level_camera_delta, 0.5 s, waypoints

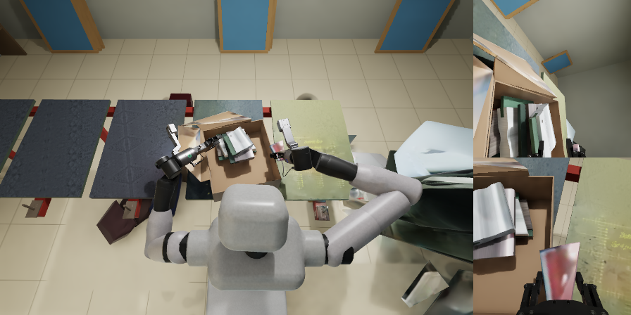R 182 948 537, -12 84 53, 98 1 21, 52. L -91 920 590, 69 30 66, 40 -92 0, 35. Camera 1099, -1 88 48, 100 1 0

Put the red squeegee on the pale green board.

R521509520501503500459 L499501500504505507499
